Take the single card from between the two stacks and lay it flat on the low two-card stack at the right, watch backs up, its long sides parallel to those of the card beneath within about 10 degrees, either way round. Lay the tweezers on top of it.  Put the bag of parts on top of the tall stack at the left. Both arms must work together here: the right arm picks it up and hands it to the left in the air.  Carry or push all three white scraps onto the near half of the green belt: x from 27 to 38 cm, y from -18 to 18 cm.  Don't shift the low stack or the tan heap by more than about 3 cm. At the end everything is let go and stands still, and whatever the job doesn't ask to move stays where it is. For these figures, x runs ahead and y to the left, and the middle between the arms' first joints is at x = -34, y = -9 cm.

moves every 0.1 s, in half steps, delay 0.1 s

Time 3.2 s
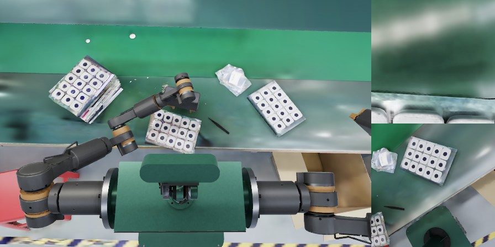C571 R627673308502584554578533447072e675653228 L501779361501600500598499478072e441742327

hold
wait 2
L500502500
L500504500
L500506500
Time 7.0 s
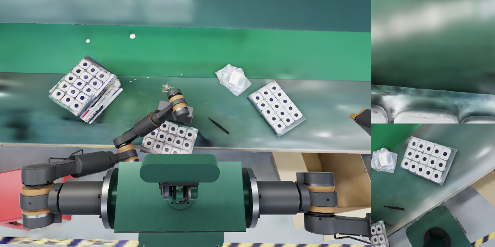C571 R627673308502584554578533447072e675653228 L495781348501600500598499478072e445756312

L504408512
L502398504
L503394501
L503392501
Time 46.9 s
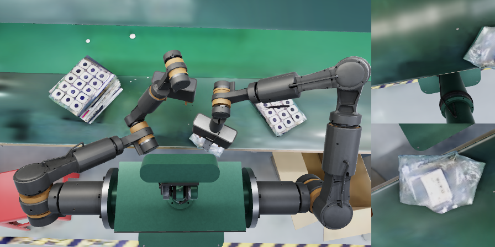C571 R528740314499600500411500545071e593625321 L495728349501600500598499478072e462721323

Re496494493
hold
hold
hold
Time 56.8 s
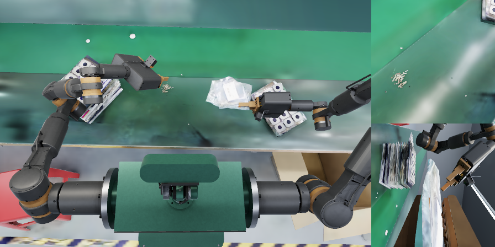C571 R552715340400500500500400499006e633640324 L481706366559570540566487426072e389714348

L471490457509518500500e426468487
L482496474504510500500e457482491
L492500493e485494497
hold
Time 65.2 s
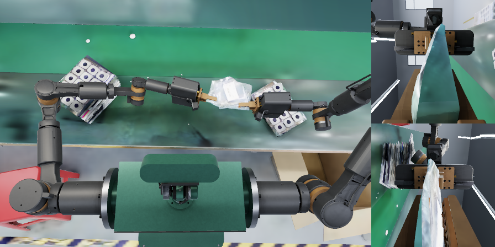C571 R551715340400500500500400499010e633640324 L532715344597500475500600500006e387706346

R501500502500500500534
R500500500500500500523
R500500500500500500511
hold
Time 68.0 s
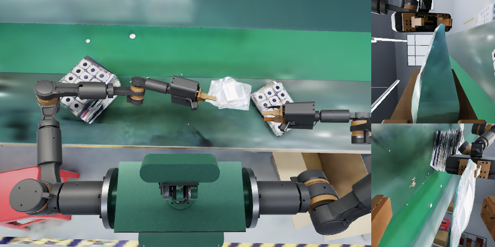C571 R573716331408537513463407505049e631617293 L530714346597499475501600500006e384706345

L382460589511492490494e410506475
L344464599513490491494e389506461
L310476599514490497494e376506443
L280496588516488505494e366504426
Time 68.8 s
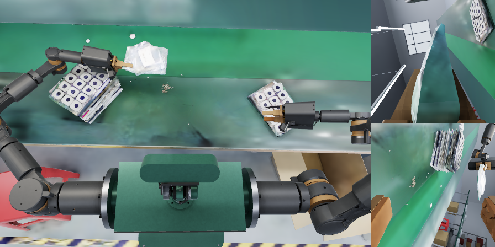C571 R573716331408537513463407505049e631617293 L450711375599509487494598517006e338707319

L259562479490480537494e418494378
L285558464485480535494e436492387
L321546456484480529494e454492404
L371532461486484521494e469494428
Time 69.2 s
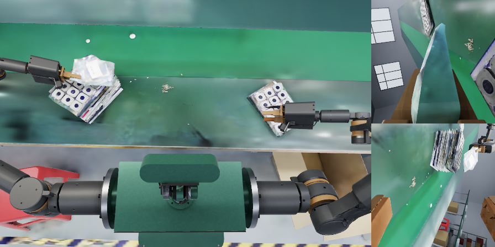C571 R573716331408537513463407505049e631617293 L401724369594535498466594506006e322706295

L426520475491492514494e486496460
L471506492497496504494e494498485
L495500498
hold
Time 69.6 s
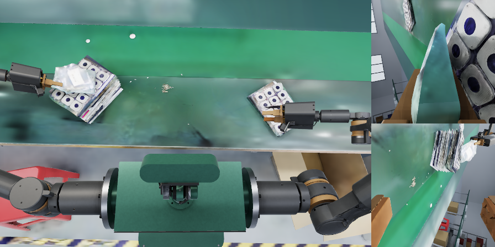C571 R573716331408537513463407505049e631617293 L387727364591542501458591499006e318705287

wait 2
L500512500
L500524500
L500528500
L500518500
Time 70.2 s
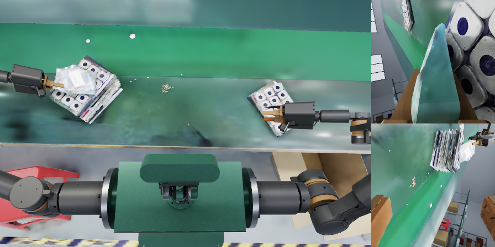C571 R573716331408537513463407505049e631617293 L388730364591542501458591499006e318706286

L500512500501500515516
L497514499501500529516
L498508501501502529518
L498508501500502530509
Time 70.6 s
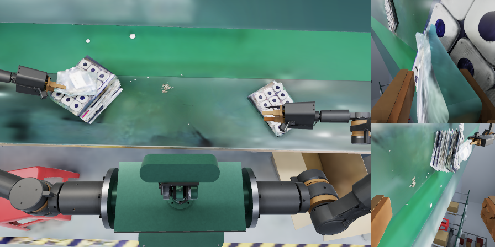C571 R573716331408537513463407505049e631617293 L387734364584554501446584499024e318704287

L498506501501500531513
L501506502502500530510
L501508502502502530509
L501510502502502530505
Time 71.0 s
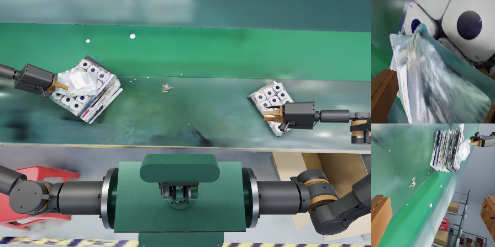C571 R573716331408537513463407505049e631617293 L387737364569572501428569499041e319701290

L491502500501500515500
L477498499
L470500500
L479500499
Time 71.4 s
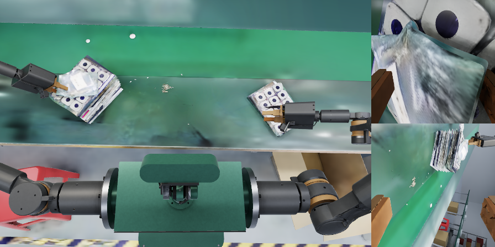C571 R573716331408537513463407505049e631617293 L384738364562579501421562499045e319699291

L479500499
L475500500
L473500500
L479500499
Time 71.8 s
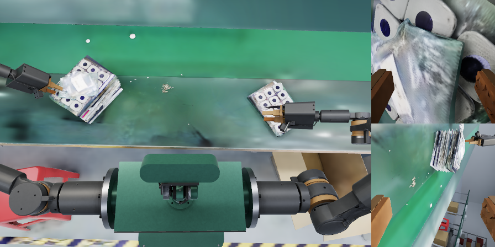C571 R573716331408537513463407505049e631617293 L379738364562579501421562499045e319699290

L484462499
L487424500
L479400504
L471394501
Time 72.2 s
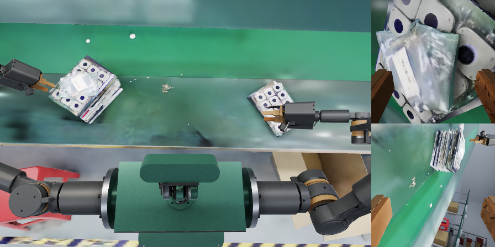C571 R573716331408537513463407505049e631617293 L374728363562579500421562499045e319696291

L483436502
L496486502
hold
hold
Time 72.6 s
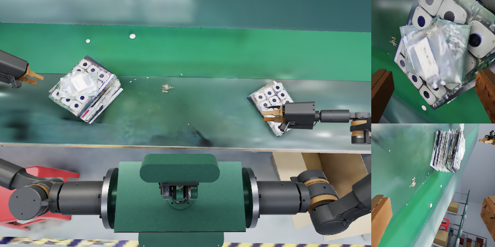C571 R573716331408537513463407505049e631617293 L372716363562578501422562500045e320692294

hold
L508500507501502502500e505496509
L529506521503512505500e513488529
L557512540507522510500e528476558
L585516555510530515500e545464578
L603522559512540519500e563454594
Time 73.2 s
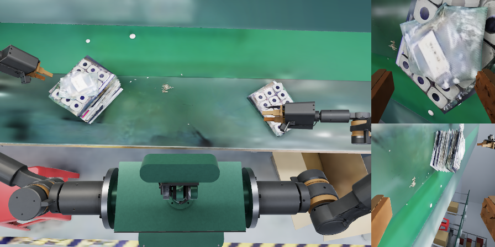C571 R573716331408537513463407505049e631617293 L381719369558582497419558511045e325688302

L617528560517546523500e580446601
L625532559517548527500e597440598
L631536551518550529500e615436595
L623536546518552531500e623436580
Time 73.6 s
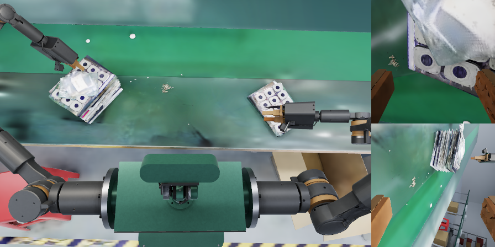C571 R573716331408537513463407505049e631617293 L406725383540591490420539545045e343677322

L613536538518550534500e630438567
L601532533519546533500e626444551
L584530526518542529500e616454536
L565522520514536527500e600464522
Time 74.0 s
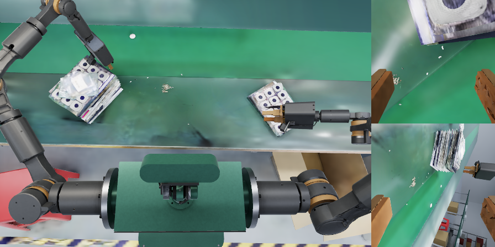C571 R573716331408537513463407505049e631617293 L429733391514599494436513576045e368665336

L546516514510526519500e575476515
L526510507506516511500e544486506
L508504503502506504500e517494502
hold
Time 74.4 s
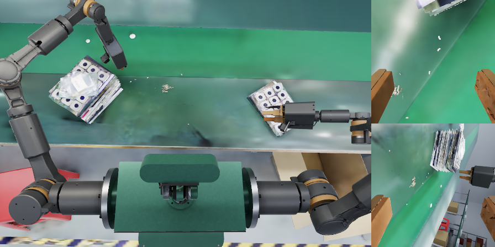C571 R573716331408537513463407505049e631617293 L437736394501600500449501586045e382660339

hold
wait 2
L515526508498500501500e521510509
L548594527496498500500e565542529
L579664540494496501500e611582544
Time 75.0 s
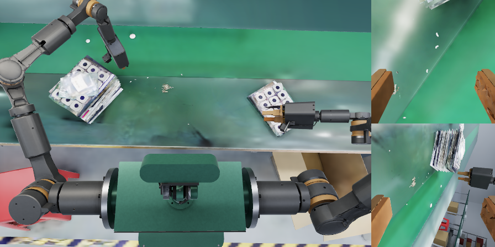C571 R573716331408537513463407505049e631617293 L440741396501600500449501586045e387663340

L591694540497498504500e633606539
L592676529504504503500e622604522
L564616514505504502500e581572507
L528550501e532532501
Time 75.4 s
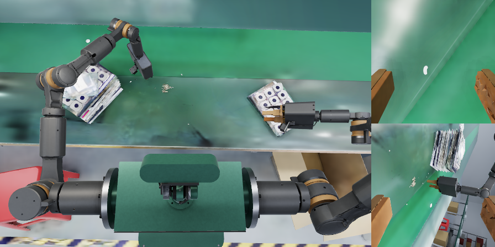C571 R573716331408537513463407505049e631617293 L458777404500600500449500586045e410680347

L504508498
hold
hold
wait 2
L502502499500500500472
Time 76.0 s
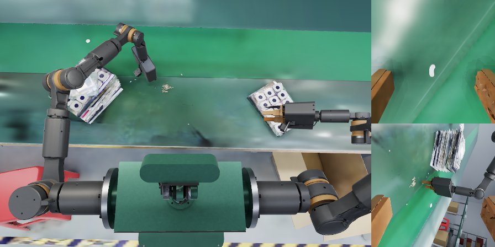C571 R573716331408537513463407505049e631617293 L460780404500600501449500586045e413684347

L502504499500500500472
L499506498499500498481
L499504498500500500493
L501504497
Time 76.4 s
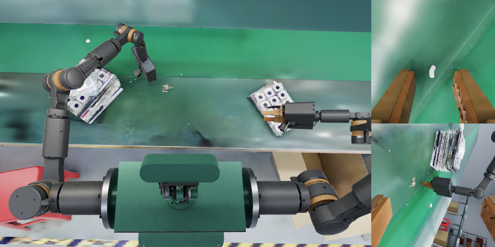C571 R573716331408538513463407505049e631617293 L460781404501600500449500586020e413684347

L502504499
L500504500
L500504500
L500506500
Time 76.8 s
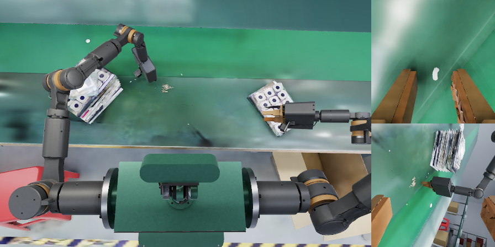C571 R573716331408538513463407505048e631617293 L460781404501600500449500586019e413684347

L500506500
L502506499
L502504499
L500500500
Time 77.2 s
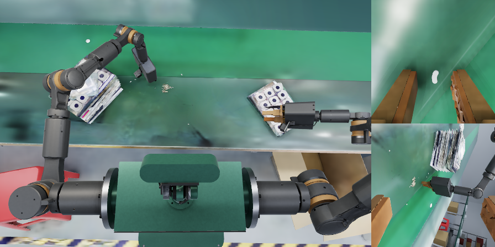C571 R573716331408538513463407505048e631617293 L460782404500600500449500586018e413685347

hold
L502500499
L501498497
hold
L500500500
hold
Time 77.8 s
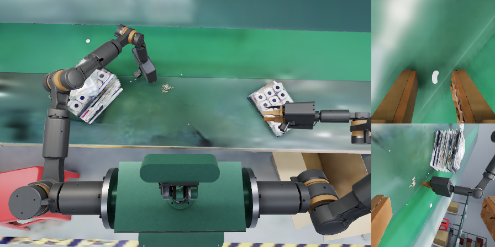C571 R573716331408538513463407505048e631617293 L460782404500600501449499586018e413684347

L500502500500500500481
L500502500500500500481
L500500500500500500491
hold
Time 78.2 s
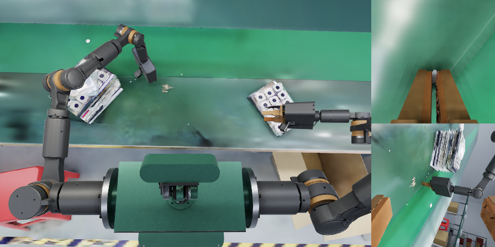C571 R573716331408538513463407505048e631617293 L460782404500600501449499586002e413684347

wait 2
L500470500
L500440500
L499458503
L499488503
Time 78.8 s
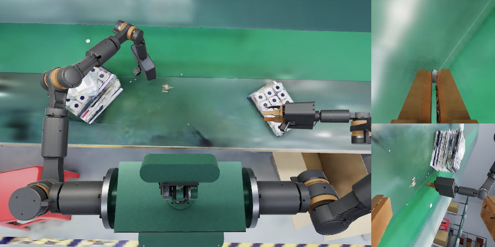C571 R573716331408538513463407505048e631617293 L460775404500600501449499586002e412681347

hold
hold
hold
L499504512504500498498e496504500
L497518538516500496498e484514504
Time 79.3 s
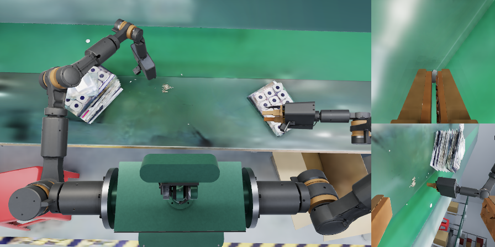C571 R573716331408537513463407505048e631617293 L460775404501600501449499586002e412680347

L498530562528500492498e469524505
L500528570530500489498e463530506
L501520563528500488498e464528505
L502514538518500491498e477518503
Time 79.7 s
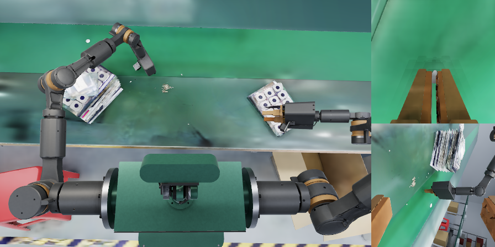C571 R573716331408538513463407505048e631617293 L460780418507597521449485584002e406684348

L502506512505500497498e491508500
hold
hold
hold
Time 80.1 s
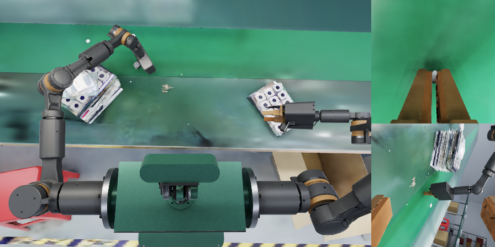C571 R573716331408538513463407505048e631617293 L460781421509596526448482584002e404687348

hold
L500498500500500500516
L500500500500500500516
L500500500500500500510
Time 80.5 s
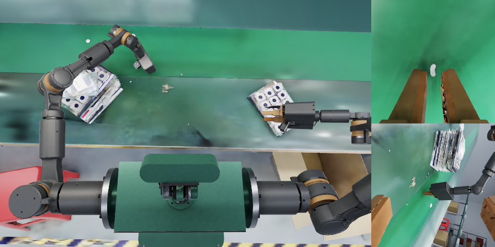C571 R573716331408538513463407505048e631617293 L460781421509596526448482584012e404686348

hold
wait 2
L500472500
L500444500
L499462503
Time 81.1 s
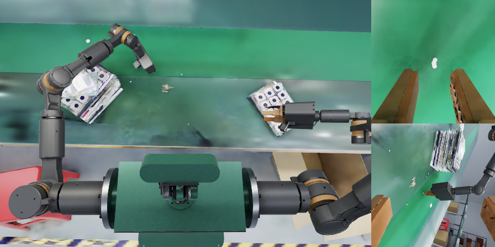C571 R573716331408538513463407505048e631617293 L460777421509596526449482584017e404685348

L499490503
hold
hold
L481510476490500503500e488500499
L439530426470502511500e470498500
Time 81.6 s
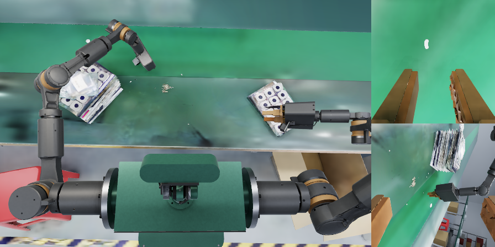C571 R573716331408538513463407505048e631617293 L460774420509596525448483584017e402682348

L412536392456504516500e459498499
L430522410465502511500e466498500
L473506465487500505500e484498499
L495500496
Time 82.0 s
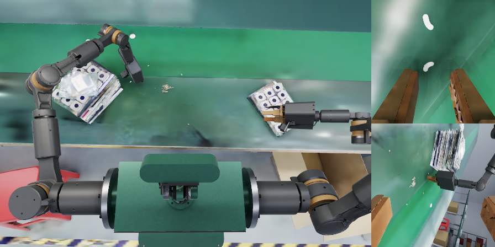C571 R573716331408538513463407505048e631617293 L445780402500600501450499587017e397682347

hold
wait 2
L500502500
L502504499
L501504497
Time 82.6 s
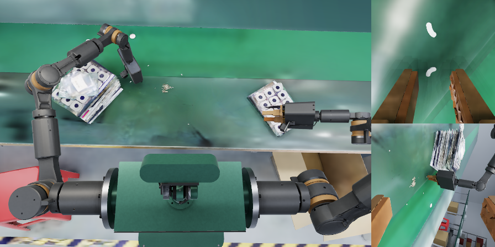C571 R573716331408538513463407505048e631617293 L445780402500600500450500587017e396682347

L501504497
L501506497
L502504499
L500504500
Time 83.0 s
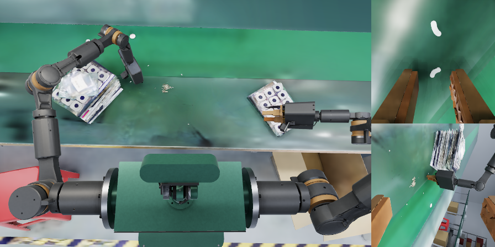C571 R573716331408538513463407505048e631617293 L446781401500600500451500587017e396683347

L500506500
L500506500
L500504500
L500504500
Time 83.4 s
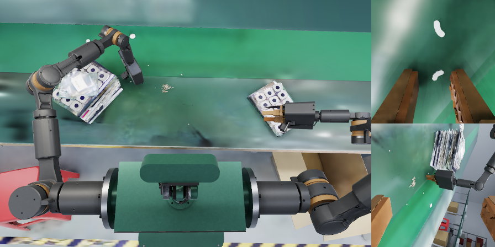C571 R573716331408538513463407505048e631617293 L446782401500600500451500587017e397683348

L500504500
L500500500
hold
hold
L499498498
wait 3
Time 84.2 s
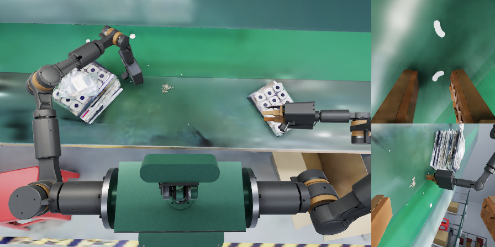C571 R573716331408538513463407505048e631617293 L446782401500600500451500587017e397683348

L500500500500500500482
L500502500500500500482
L500500500500500500491
hold
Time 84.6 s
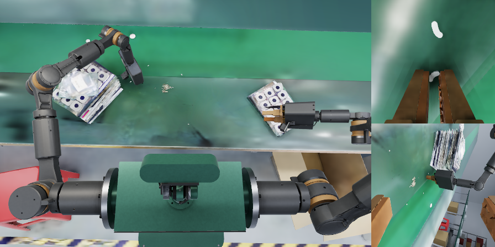C571 R573716331408538513463407505048e631617293 L446782401500600500451500587005e396683347

hold
L500500500500500500496
L500470500
L500440500
L501460502
L500488504
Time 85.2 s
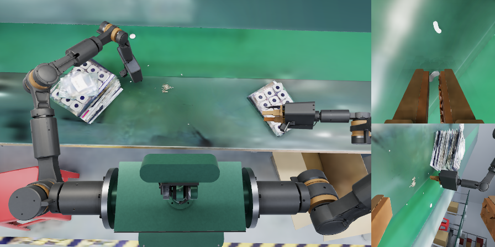C571 R573716331408538513463407505048e631617293 L446775401500600500451500587005e396680347

hold
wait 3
L503514541512500496495e501520502
L505538617536500490495e502556508
L502540625537500489496e501560506
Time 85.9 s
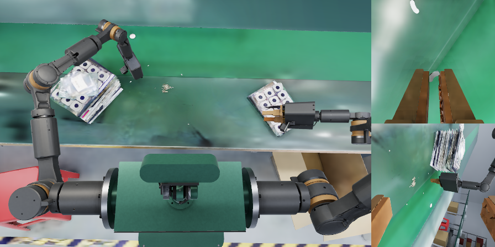C571 R573716331408538513463407505048e631617293 L446777409502600509450493587005e396681347

L499524550513500495496e502532504
L500506504
hold
hold
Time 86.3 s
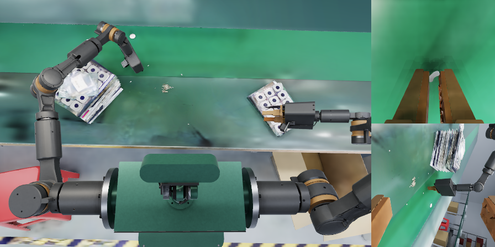C571 R573716331408538513463407505048e631617293 L446781421505598520450485585005e396688348

hold
L500500500500500500514
L500500500500500500514
L500500500500500500508
hold
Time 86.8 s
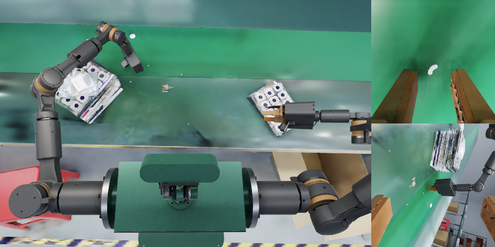C571 R573716331408538513463407505048e631617293 L446781421505598520450485585018e396688348

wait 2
L500472500
L500444500
L501462502
L499490503
